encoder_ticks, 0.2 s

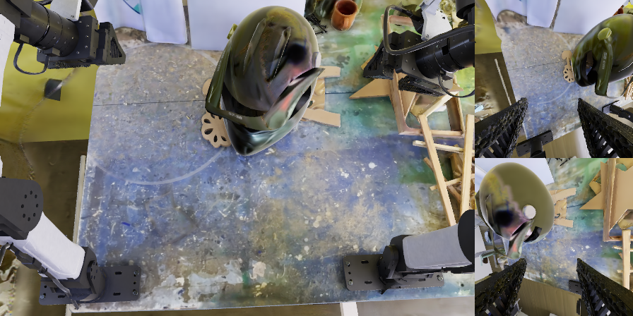R joints -3 87 100 -87 -21 11, 300 -258 273, 27 36 -89, -12 -91 -40, 75. L joints -4 102 117 -88 19 1, 357 230 276, 25 -34 -91, -18 -94 30, 75. Camera -57 13 830, 37 -2 -93, -4 -100 0
2019,3042,3188,1061,1806,2169,75,2002,3206,3382,1044,2264,2055,75

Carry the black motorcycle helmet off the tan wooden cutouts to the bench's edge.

2053,3063,3174,1083,1717,2267,74,1954,3260,3428,1018,2345,2017,74
